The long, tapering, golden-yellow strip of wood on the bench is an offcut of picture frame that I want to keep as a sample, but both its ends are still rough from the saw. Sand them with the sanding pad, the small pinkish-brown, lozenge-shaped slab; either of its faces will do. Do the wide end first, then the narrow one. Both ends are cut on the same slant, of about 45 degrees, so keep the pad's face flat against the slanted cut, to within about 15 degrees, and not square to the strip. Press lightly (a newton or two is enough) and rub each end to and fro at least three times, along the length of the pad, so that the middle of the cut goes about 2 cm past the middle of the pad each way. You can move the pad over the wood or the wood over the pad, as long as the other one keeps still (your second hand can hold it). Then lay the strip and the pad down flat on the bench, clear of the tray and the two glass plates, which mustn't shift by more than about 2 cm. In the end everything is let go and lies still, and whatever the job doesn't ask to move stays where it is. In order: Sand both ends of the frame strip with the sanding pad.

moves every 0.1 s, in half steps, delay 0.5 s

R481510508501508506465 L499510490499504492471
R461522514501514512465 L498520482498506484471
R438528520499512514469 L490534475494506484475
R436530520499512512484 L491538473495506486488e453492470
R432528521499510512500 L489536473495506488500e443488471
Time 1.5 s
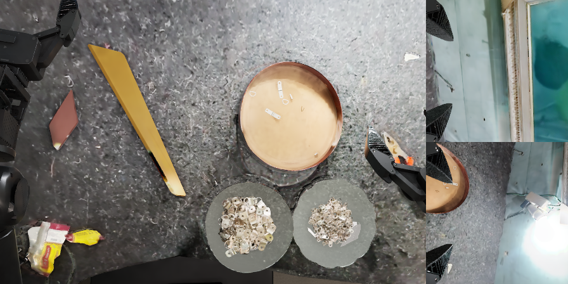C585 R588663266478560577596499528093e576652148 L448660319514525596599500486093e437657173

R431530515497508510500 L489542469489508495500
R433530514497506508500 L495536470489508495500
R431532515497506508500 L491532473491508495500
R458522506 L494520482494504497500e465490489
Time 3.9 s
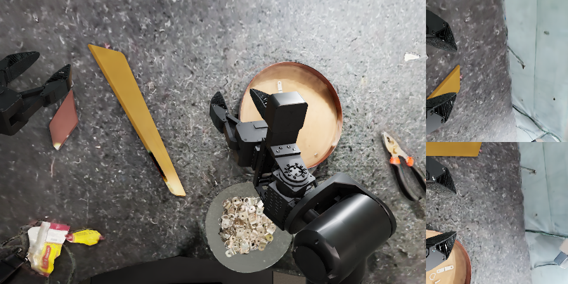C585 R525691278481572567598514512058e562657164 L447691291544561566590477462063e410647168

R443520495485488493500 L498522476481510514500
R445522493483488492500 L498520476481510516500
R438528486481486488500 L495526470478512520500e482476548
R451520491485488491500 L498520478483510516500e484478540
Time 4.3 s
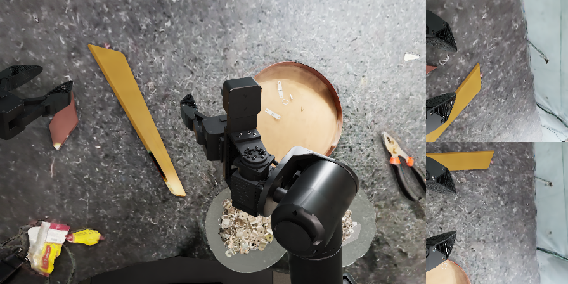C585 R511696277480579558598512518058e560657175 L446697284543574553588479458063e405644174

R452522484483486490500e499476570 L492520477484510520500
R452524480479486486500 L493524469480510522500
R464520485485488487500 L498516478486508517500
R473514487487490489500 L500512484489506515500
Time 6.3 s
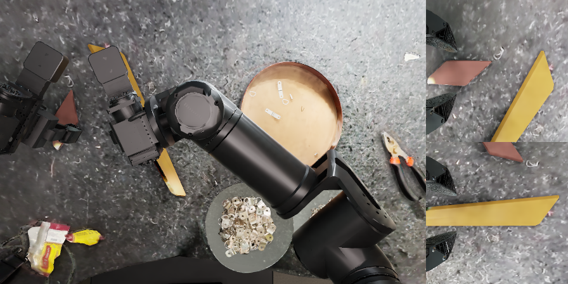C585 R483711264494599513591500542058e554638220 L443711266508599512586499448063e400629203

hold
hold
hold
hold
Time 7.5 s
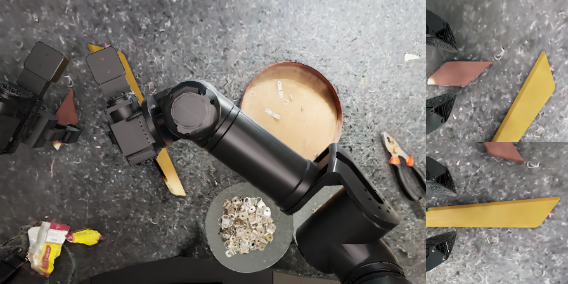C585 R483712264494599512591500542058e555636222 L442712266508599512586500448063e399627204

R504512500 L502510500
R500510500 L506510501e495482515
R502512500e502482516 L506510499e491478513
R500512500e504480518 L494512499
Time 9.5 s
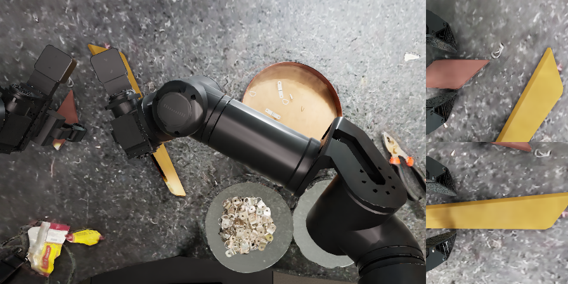C585 R483720263496600509591500541058e555628229 L443719267507599512585500448063e397621208

R504502500 L508502495
R504504500 L506504495
R504506500 L506504497
R500500500 L500500500
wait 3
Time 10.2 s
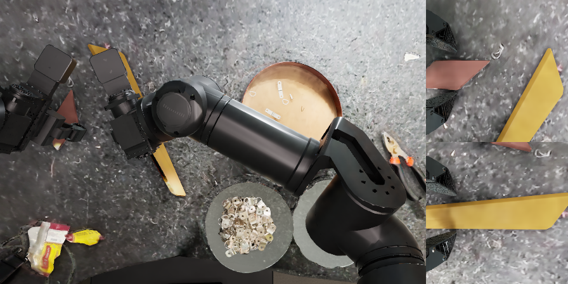C585 R483720263496600509591500541058e555628229 L443720267507599512586500448063e397621208

L500502500
L502504500
L502504498
L502504500
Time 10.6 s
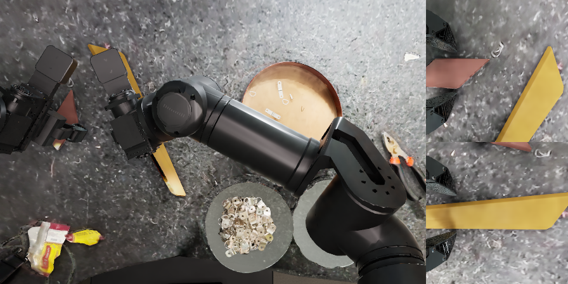C585 R483720263496600509591500541059e555628229 L443720267507599512585500448063e397621208

L500500500
hold
L500498500
L500496500
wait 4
R500500500500500500493 L502496500500500500492
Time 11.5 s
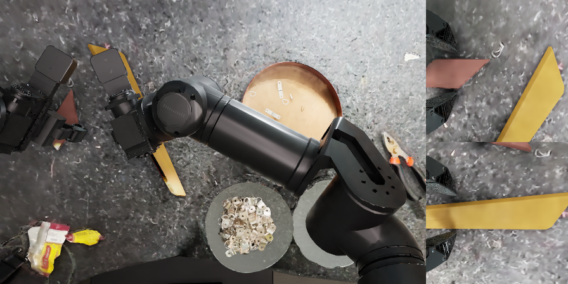C585 R483720263496600509591500541059e555628229 L443720266507599512585500448063e397621208

R500500500500502498493 L504492502500500500492
R500500500498502500494 L504492502500500500494
R500500500498500500491 L504496502500500500491
R500498500500500500492 L502498500500500500492
R500500500500500500488 L502498502500500500488e495488507
R498500498500500500491e505490508 L502500502500500500491e495486507
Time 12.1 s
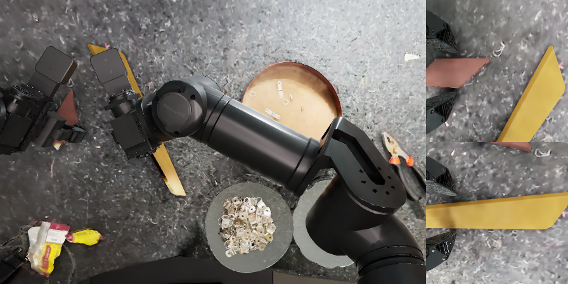C585 R483720263496600508591500541055e555628229 L443719266507599511585500448058e397621208

R498500498500500500460e505490508 L498502498500500502460
R500502498500498500460 L498502496500500500460
R500502496500498500460 L500502498500500500460
R500502496500500500460 L500502498500500500460
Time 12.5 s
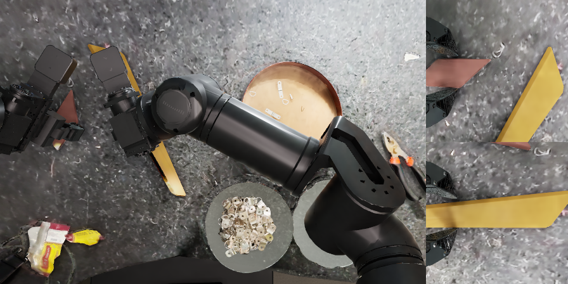C585 R483719264497600508591500541046e555628229 L444718267508599511585499448048e397620209

R500502496500500500460
hold
hold
hold
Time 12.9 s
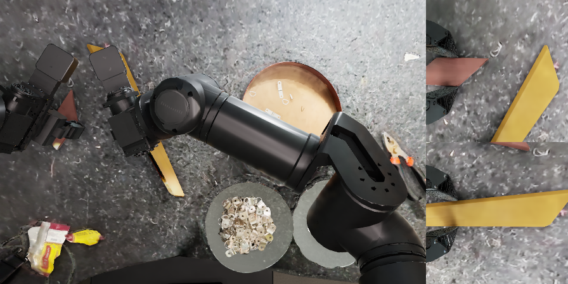C585 R483719264497600508591500541042e555627230 L444718267507599512585500448046e396619209

hold
R500490498 L500490498
R500478498 L500478498
R506454516508496501490 L509474505497502490490
R509436535516492502490 L517474514498504482490
R510438537518492504490 L512476517498504484490
R516440537520490504490 L514476517498504482490
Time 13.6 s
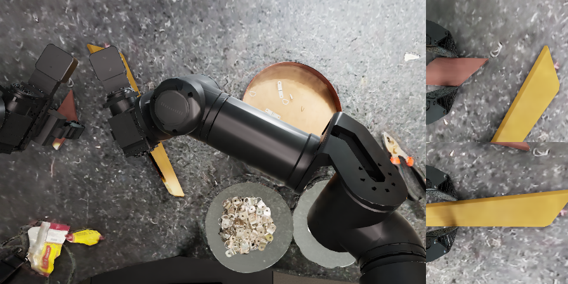C585 R483719263497600508591499541042e556627230 L444718266507599512585500448046e396619209

R524438540522488502490e552472517 L518472518498506478490
R528434545524488502490e552466519 L516472517496506478490
R517454531516492500490 L509482511499504488490
R521460528516492500490 L509482513499504488490e493478507
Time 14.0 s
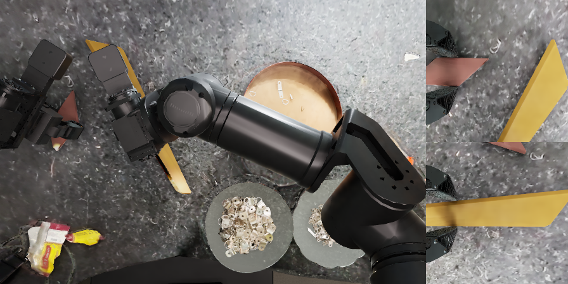C585 R486710266496599515589496545042e562625232 L446714267516598509584491446046e395616209

R531452535522490502490 L517476510498508480490e493476507
R542444544526488503490 L512470517498508480490
R523460528516492502490 L507482509499504490490
R525464526516494500490 L509482513501506490490
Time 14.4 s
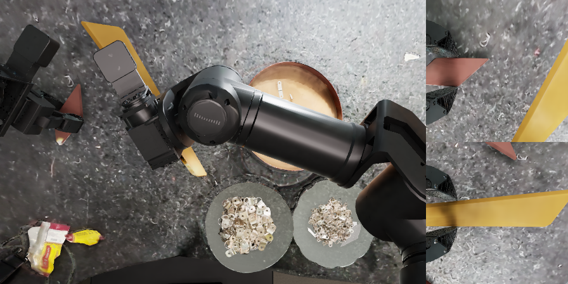C585 R491700273494596528586491550042e572621234 L449709270529595506580479443046e393613210

R537456533522490502490 L517474512500508484490
R550450541524488502490e568472492 L516470517500508482490
R529464527516494502490 L509480511501506488490
R531468525516494502490 L509482511501506490490
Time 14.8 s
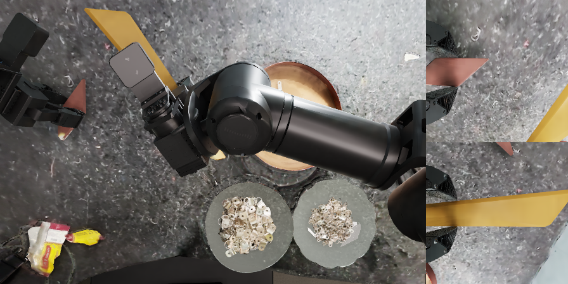C585 R498693278491591540582484554042e581618233 L452705271540592502574469440046e392610211

R543466530520488502490 L515474513503508486490
R560460536524488500490 L518468516502508484490
R535468525516494500490 L511480509501506490490
R534472521516494500490 L511482511503506492490
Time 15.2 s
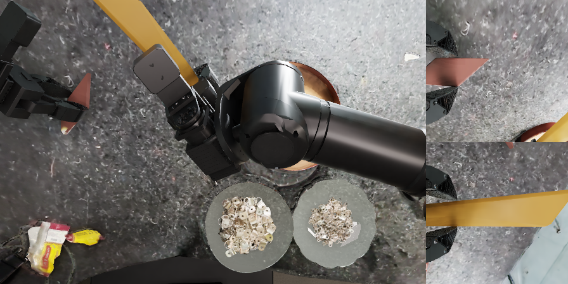C585 R506687284488585551579477557042e591615231 L455701273550587499567461436046e392608212

R545466528522488502490 L521474512505508487490
R564464534526488502490 L521468514505508485490
R538474520516494500490 L513480509503506492490
R538478516514494501490 L515480511505506491490
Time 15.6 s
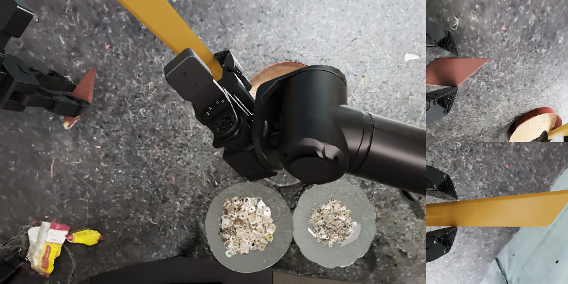C585 R515682289484578560575470559042e602612227 L457696275557582497560456433046e392607212

R546470524520488502490e551490449 L523474512507508487490
R567470530526490500490e558486436 L525470514507508487490
R563470524526490502490 L527468511507508487490
R564472520524488502490 L531466513511508487490
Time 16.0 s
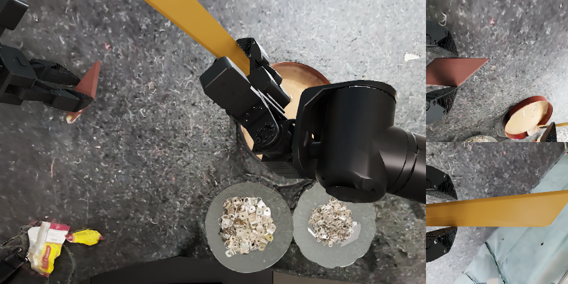C585 R525677294480569569571462559042e613608220 L460692277563577496553453429046e392607213

R562476518522488500490 L529468513511508489490
R564476518524488500490 L531468511511508489490
R566474520526488502490 L533470511513508487490
R564482518522492500490 L533472509511506489490
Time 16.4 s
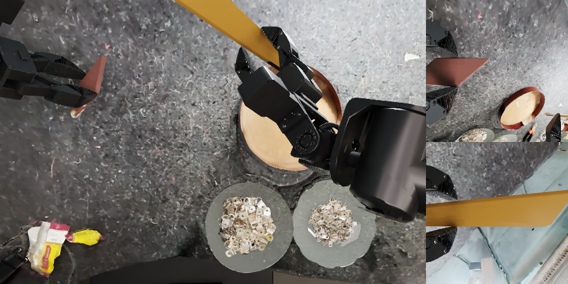C585 R536672299472556578566453558042e622605210 L464687279569572496545452425046e392607213

R564480516524490500490 L535474507513506489490
R564472516530486499490 L545468508517506486490
R559484512522492498490 L535478505511504491490
R545488508522490500490 L541478504513502491490
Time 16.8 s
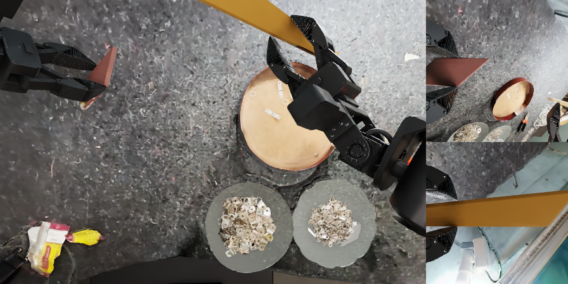C585 R548666302463541583561443555042e630601198 L470681282575566498537455419046e392607213

R535474509532484501490 L555472507521502486490e499522486
R531488509534488475490 L566470500525502484490e498526480
R515500507532492453490 L568472499525498486490
R494486505537488444490e503500492 L574476493525498486490
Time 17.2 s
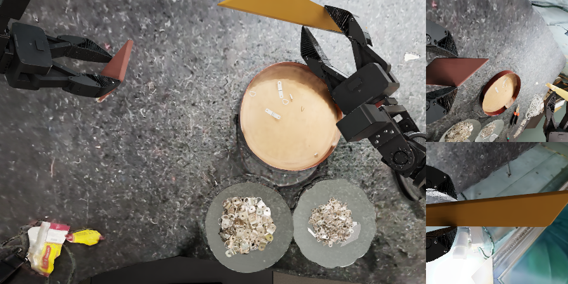C585 R560663305457527586556434550042e633598192 L477677283579561501532460414046e392608211

R495480507540486438490e503502490 L573480491527496485490
R496484504525494463490 L547490489515498491490
R496486502523494468490 L549492487513498489490
R494488503532490453490 L566488496521494488490
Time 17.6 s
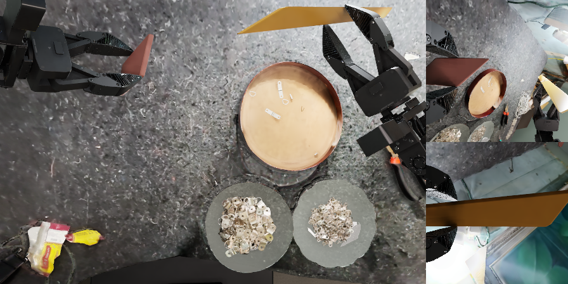C585 R565662305451517585538416538042e633599191 L488673285584553511530473408046e392612209

R494488503524492461490 L563492484515496489490
R492486503518494474490 L563496482515496489490
R496486504516494478490 L563500490517494490490
R496488504514496483490 L565504482513496489490
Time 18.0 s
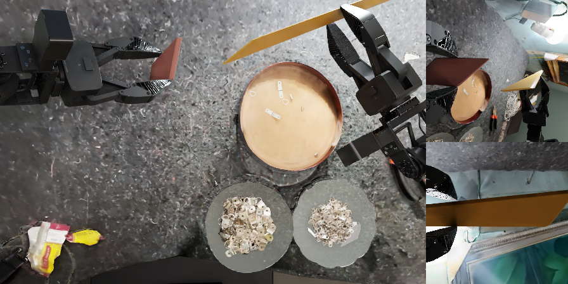C585 R565661305451516586503402520042e633599189 L499670286587545522532485406046e392617206

R499488506511498485490 L551500485509496491490e523538490
R494490505505498493490 L541502488505496493490e521532490
R494488505 L534496497505496493490
R497486506 L528496497505498493490
